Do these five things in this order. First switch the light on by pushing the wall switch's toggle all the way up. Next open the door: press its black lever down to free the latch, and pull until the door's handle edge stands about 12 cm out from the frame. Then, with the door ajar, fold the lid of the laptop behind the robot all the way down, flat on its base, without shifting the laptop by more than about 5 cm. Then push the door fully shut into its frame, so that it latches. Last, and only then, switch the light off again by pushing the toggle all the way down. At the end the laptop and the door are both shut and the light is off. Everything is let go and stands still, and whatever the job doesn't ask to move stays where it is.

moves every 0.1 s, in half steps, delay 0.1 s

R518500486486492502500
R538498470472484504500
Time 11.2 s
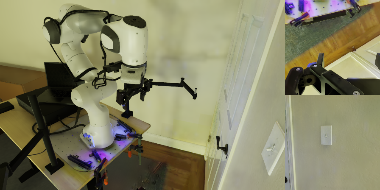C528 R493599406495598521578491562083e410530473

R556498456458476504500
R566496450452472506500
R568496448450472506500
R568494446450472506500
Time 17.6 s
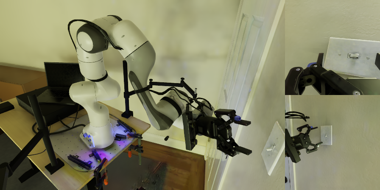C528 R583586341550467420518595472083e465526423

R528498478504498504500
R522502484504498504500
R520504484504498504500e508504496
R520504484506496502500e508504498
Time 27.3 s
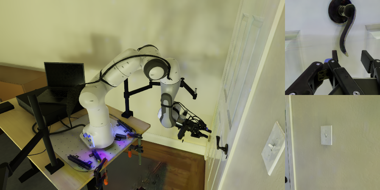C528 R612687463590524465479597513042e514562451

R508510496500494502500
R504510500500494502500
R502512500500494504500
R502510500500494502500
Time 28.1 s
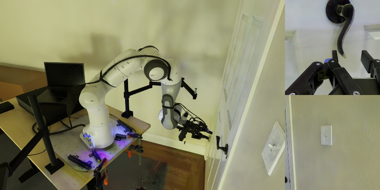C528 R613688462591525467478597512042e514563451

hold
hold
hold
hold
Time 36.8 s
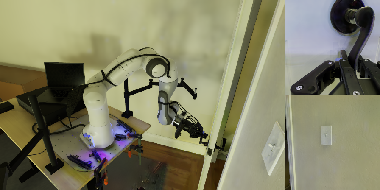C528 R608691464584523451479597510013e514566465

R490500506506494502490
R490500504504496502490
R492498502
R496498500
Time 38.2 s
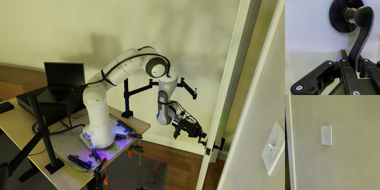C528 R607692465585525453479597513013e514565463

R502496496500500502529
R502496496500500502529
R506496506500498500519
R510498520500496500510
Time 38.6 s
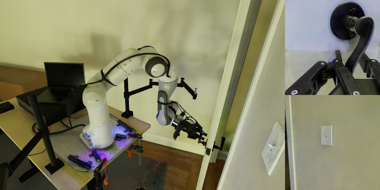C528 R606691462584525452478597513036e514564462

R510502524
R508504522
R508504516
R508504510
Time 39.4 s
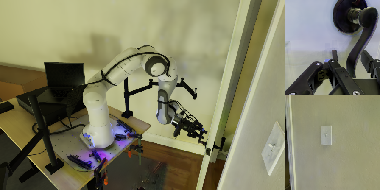C528 R607690465585525454478597512042e513564463

R476502510
R450492526
R448488528
R428466532
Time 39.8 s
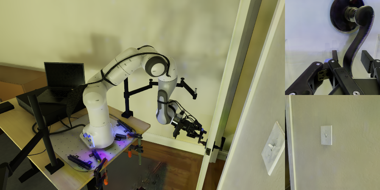C528 R605692467585526455477597512042e513564463

R414442529
R418394509500504496500
R428352492500504494500
R448366480500504494460
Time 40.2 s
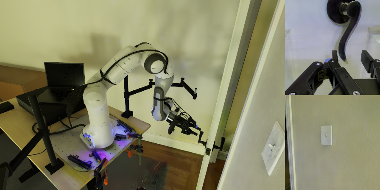C528 R598688473585527455475596512042e510559465

R454352468504506498460
R450350464508508506461
R448338462514510510471
R454368466510508508480
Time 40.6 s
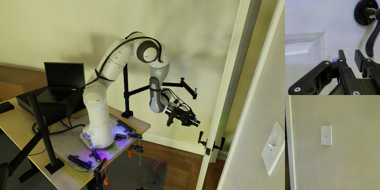C528 R595670471584528454477596515015e500545463

R450360466512506508490
R446360464514508510500
R444348464516510514500
R444330462518510512500
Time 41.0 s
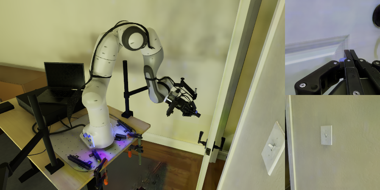C528 R592652469581536454472593524000e484531458

R450368468512506508500
R446368466512506506500
R442374464512508510500
R442362460516512512500
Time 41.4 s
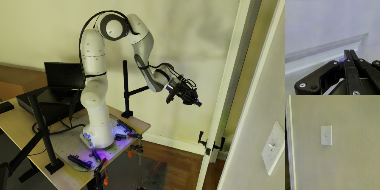C528 R590632467578544456468589532000e463522455

R446344458518512512500
R444336458518510510500
R442340458518510510500
R440346460518510510500
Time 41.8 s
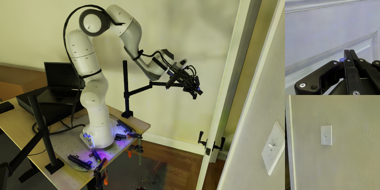C528 R587609463573553457464583542000e445519453

R438354464518510512500
R440360470520510514500
R452408476512508512500
R462454482506508510500
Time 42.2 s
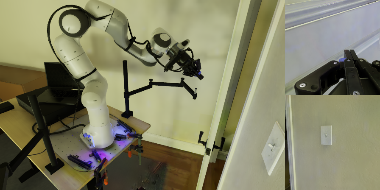C528 R582585459570560461462577552000e429520450

R472498488502506508500
R478520490500506510500
R480524490500506510500
R480524490500506510500
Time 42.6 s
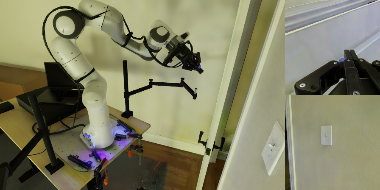C528 R580579459569561462462576553000e424520449

R482520492500506508500
R488514496
R492508498
R496502498
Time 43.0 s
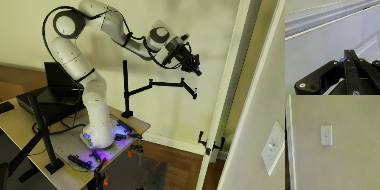C528 R578582458566564460461574554000e424520448

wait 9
R502496510e500500500
R506496538504496498500e508498498
R509494586508492500500e522496498
R511490646512488500500e538492498
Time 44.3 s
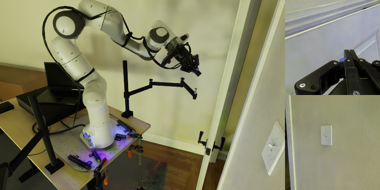C528 R578582460566564461460574554000e424520448

R509488706518484502500e558490502
R496492762522482506500e580488511
R501498702518490506500e572488514
R482504734520488510500e584490527
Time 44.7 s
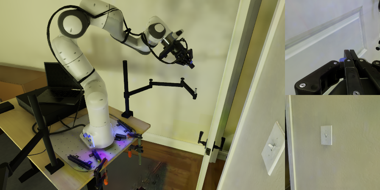C528 R575580488569568474453569555000e428520447

R452508774524484514500e592492539
R461508720518488512500e578494537
R416512767520484516500e582498551
R364518803522480524500e584502569
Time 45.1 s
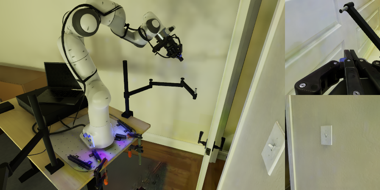C528 R566580523566574487444560556000e436519449

R388516741518486520500e570502560
R330522773518482526500e567508578
R389518683512490518500e552508564
R314524723514484528500e549514582
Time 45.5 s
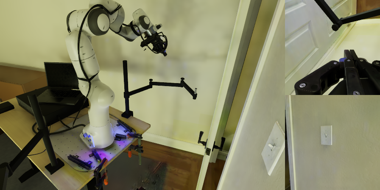C528 R542582560559581502431549553000e442519455

R367520659508490522500e540512566
R277526698508484530500e533518588
R339520643506490522500e528516572
R249528668506484532500e519524590
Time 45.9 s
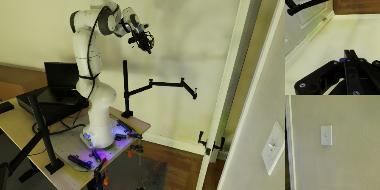C528 R514585585548587512420538547000e445520463

R321522621504490526500e518520572
R233528632500484534500e505528592
R311522593498490526500e505524576
R227526594494484532500e491532592
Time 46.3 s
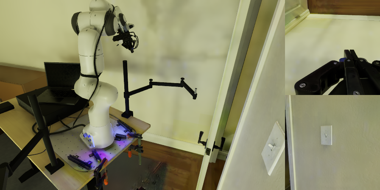C528 R477587603534593518411525538000e445522471

R310522567496492524500e493528574
R232526558492486530500e479534586
R176528536486480536500e463542592
R244522526488486528500e469536578
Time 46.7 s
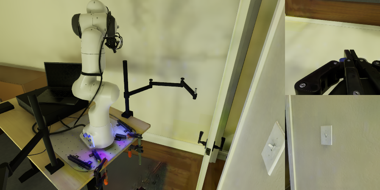C528 R439590610518597518405513527000e442525479

R220520502484484528500e457542580
R226520480480484528500e451544576
R218518460478482530500e446548574
R240518450478484526500e444548568
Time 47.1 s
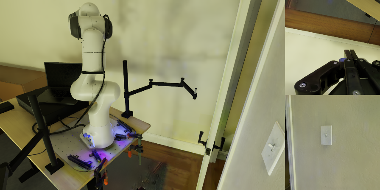C528 R393592606502599511401501513000e435528486

R296514455480490520500e452542558
R370512475484496514500e466536548
R438510500490504508500e482528538
R482508518494508506500
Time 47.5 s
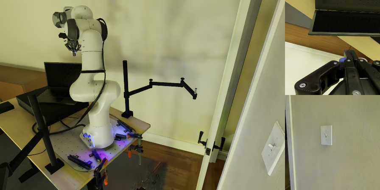C528 R361593596492600503400492503000e428532491

R502508522496510504500
R504508520496508502500
R504508518496508502500
R504508516496508502500
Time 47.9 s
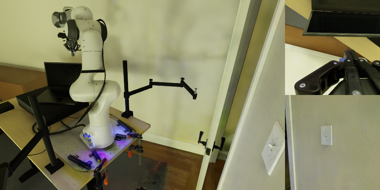C528 R360593597491600502400491503000e428533492

R504508516496508502500
R502506512498506502500
R498502506
hold
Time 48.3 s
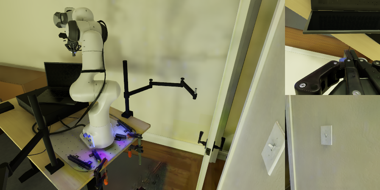C528 R361594599490600500401490507000e428534494

R498498496
R500496496
R502498496
R504500498
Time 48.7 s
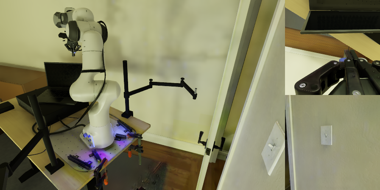C528 R360594599490599500401490507000e428535495

R506500498
R506500498
R504500498
R504500498
R504500496
R504500496
R504530500
R504560502
R504588506
R502576510
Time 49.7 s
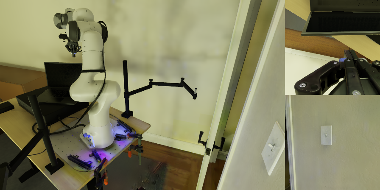C528 R360598598490600499401491508000e428535495

R502582502
R500584494
R498578490
R498556462
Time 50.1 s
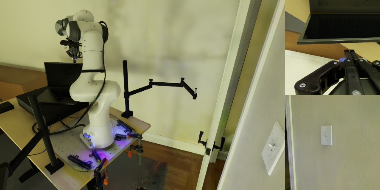C528 R360609597491600498401491508000e429534495

R498528436
R499506414
R499492400
R499496390
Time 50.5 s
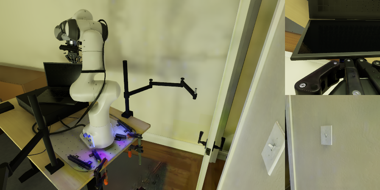C528 R359615591491600499401491507000e429531490

R499502388
R499510388
R499518390
R499526394
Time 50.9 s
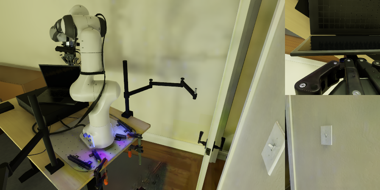C528 R358615576491600499401491506000e430525478

R499532396
R501540402
R501546404
R501552410
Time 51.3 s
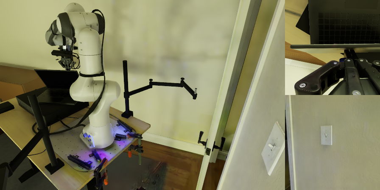C528 R358619562491600498401491506000e430522468

R499558414
R497562420
R497566426
R494570434504502502500
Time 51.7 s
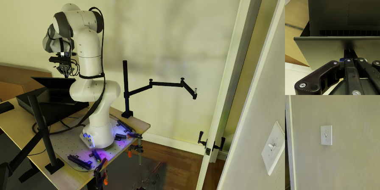C528 R357628550492600498401492506000e430520461

R494572438504502502500
R492576446504502504500
R490580452506504504500
R490582460506504504500
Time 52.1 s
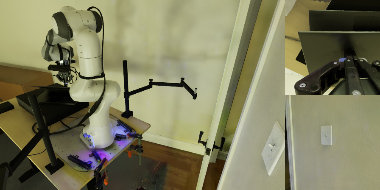C528 R358639541493600498400493506000e430520459

R488582468504502504500
R486564480
R484558490
R482552498
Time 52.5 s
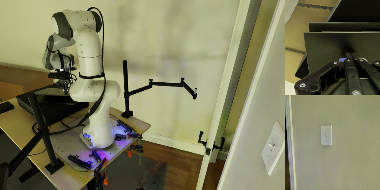C528 R359650535492600499401492507000e429521460

R482544500504500504500
R480542502504500504500
R480536502504500504500
R480532504504502504500
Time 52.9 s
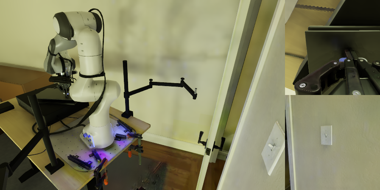C528 R359656534492600498401492507000e428521464

R480524504504502504500
R480522506504500504500
R482520506504500504500
R482522506504500504500
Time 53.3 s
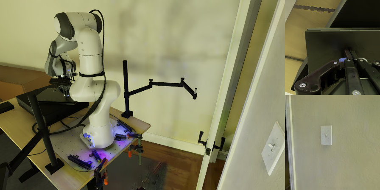C528 R359660534492600498401492507000e428522467

R482524506504500504500
R482522506
R484518506
R484518504
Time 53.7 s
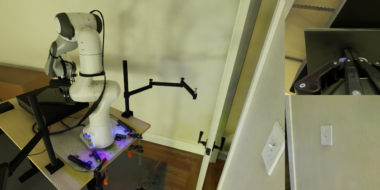C528 R358661534492600499401493507000e428522468

R484518504
R484518504
R484518504
R486518502
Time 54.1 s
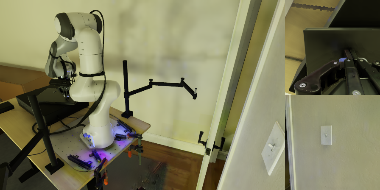C528 R358661534492600500401492507001e428522468

R490518500
R500500500500500500500
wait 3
R500456504
R500410508
R502372528
R504338546
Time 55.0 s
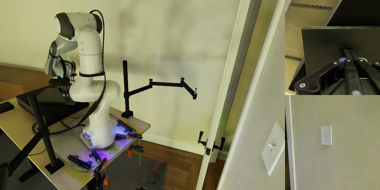C528 R357658535491600500401491508001e428522467

R506366540
R506368548
R506372552
R506362564
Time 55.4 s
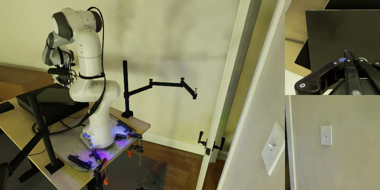C528 R358641542492600502401492509001e430520459

R504350572
R503344576
R501342574
R501344574
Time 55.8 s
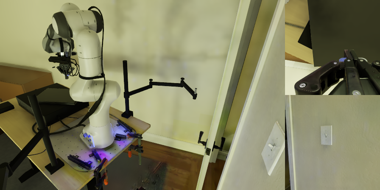C528 R358623553492600502401492509001e431520459

R501346576496494500500
R499350578496494500500
R497354580496492500500
R496394560494492500500
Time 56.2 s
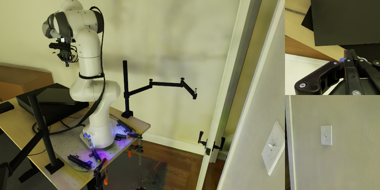C528 R360602564492600503401492510001e431520461

R494432536494492500500
R494464516494492500500
R496478504496492500500
R498478498496492500500
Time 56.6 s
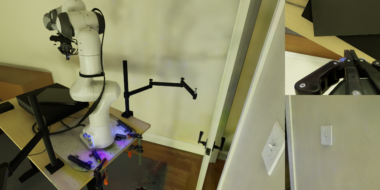C528 R359594570492600502401492510001e431522467

R498476494498492500500
R498476494498494500500
R498484496
R498492496
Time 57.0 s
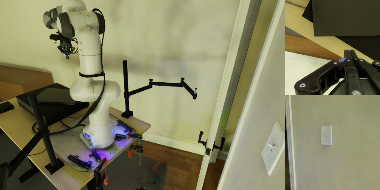C528 R359592570492600501401492507001e431522468

hold
hold
R500504500
R502504500
hold
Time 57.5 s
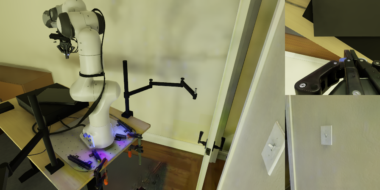C528 R359591570492600500401492506001e431522468

hold
hold
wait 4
R508502504502502500500e502500498
R534504520504506496500e504498496
